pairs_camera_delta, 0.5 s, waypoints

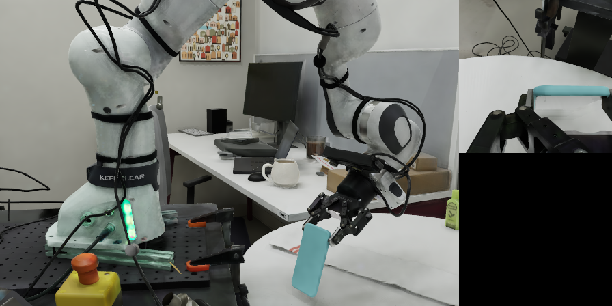R 185 175 906, -68 66 -31, -54 -17 82, 72. Camera 486, 0 -98 -20

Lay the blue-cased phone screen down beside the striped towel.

position x=+13 y=+5 z=-31 rotation rx=-3.0 ry=-3.1 rz=+3.1 grip=-41
